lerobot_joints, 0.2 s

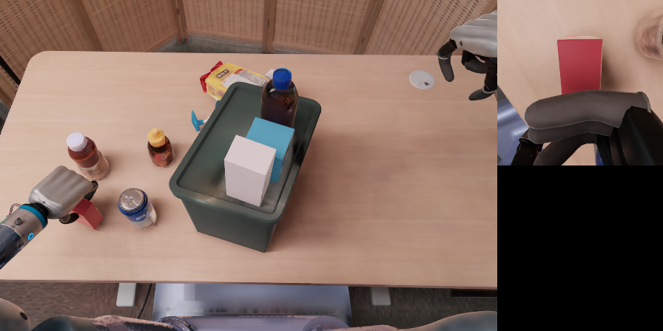R joints 82 -9 -19 -108 -117 20 63, 400 -326 410, -19 8 -98, 86 49 -13, 38, tips -27 93 113, -45 127 133, -46 75 91, -54 66 71, -70 67 55. L joints -20 -70 6 -87 83 59 29, 308 375 92, 1 1 -100, 92 -39 1, 32, tips -5 94 117, 12 125 139, 18 75 88, 38 80 89, 57 85 83. Camera -1 -4 860, 48 1 -87, 3 -100 0
{"right_j1.pos": 82.1, "right_j2.pos": -8.7, "right_j3.pos": -18.5, "right_j4.pos": -108.3, "right_j5.pos": -117.3, "right_j6.pos": 20.3, "right_j7.pos": 63.3, "right_grip.pos": 38, "right_thumb_x.pos": -27.1, "right_thumb_y.pos": 92.8, "right_thumb_z.pos": 113.3, "right_index_x.pos": -45.4, "right_index_y.pos": 127.4, "right_index_z.pos": 133.2, "right_middle_x.pos": -45.8, "right_middle_y.pos": 75.0, "right_middle_z.pos": 91.0, "right_ring_x.pos": -54.2, "right_ring_y.pos": 66.4, "right_ring_z.pos": 71.3, "right_little_x.pos": -69.8, "right_little_y.pos": 67.4, "right_little_z.pos": 55.1, "left_j1.pos": -20.1, "left_j2.pos": -70.3, "left_j3.pos": 6.0, "left_j4.pos": -87.1, "left_j5.pos": 83.3, "left_j6.pos": 59.0, "left_j7.pos": 28.9, "left_grip.pos": 32, "left_thumb_x.pos": -4.6, "left_thumb_y.pos": 93.6, "left_thumb_z.pos": 117.3, "left_index_x.pos": 12.3, "left_index_y.pos": 124.6, "left_index_z.pos": 139.1, "left_middle_x.pos": 18.3, "left_middle_y.pos": 75.0, "left_middle_z.pos": 87.8, "left_ring_x.pos": 37.8, "left_ring_y.pos": 79.6, "left_ring_z.pos": 88.8, "left_little_x.pos": 56.5, "left_little_y.pos": 84.9, "left_little_z.pos": 83.5}

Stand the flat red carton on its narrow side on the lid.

{"right_j1.pos": 82.1, "right_j2.pos": -8.7, "right_j3.pos": -18.5, "right_j4.pos": -108.3, "right_j5.pos": -117.3, "right_j6.pos": 20.3, "right_j7.pos": 63.3, "right_grip.pos": 44, "right_thumb_x.pos": -27.0, "right_thumb_y.pos": 92.8, "right_thumb_z.pos": 113.2, "right_index_x.pos": -45.4, "right_index_y.pos": 127.0, "right_index_z.pos": 133.1, "right_middle_x.pos": -45.8, "right_middle_y.pos": 75.0, "right_middle_z.pos": 91.0, "right_ring_x.pos": -54.2, "right_ring_y.pos": 66.4, "right_ring_z.pos": 71.3, "right_little_x.pos": -69.8, "right_little_y.pos": 67.4, "right_little_z.pos": 55.1, "left_j1.pos": -21.5, "left_j2.pos": -62.6, "left_j3.pos": 5.6, "left_j4.pos": -94.8, "left_j5.pos": 83.0, "left_j6.pos": 58.6, "left_j7.pos": 26.6, "left_grip.pos": 0, "left_thumb_x.pos": -4.6, "left_thumb_y.pos": 93.6, "left_thumb_z.pos": 117.3, "left_index_x.pos": 12.3, "left_index_y.pos": 124.6, "left_index_z.pos": 139.1, "left_middle_x.pos": 18.3, "left_middle_y.pos": 75.0, "left_middle_z.pos": 87.8, "left_ring_x.pos": 37.8, "left_ring_y.pos": 79.6, "left_ring_z.pos": 88.7, "left_little_x.pos": 56.5, "left_little_y.pos": 84.9, "left_little_z.pos": 83.4}
